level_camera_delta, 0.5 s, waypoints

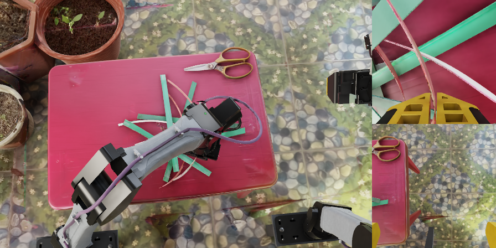R 354 695 305, -5 86 50, 100 1 8, 93. L 35 976 227, 0 100 -1, 96 0 -27, 1. Camera 1013, 0 95 30, 100 0 0

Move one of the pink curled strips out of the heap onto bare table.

R500500500 L499455498500500500499
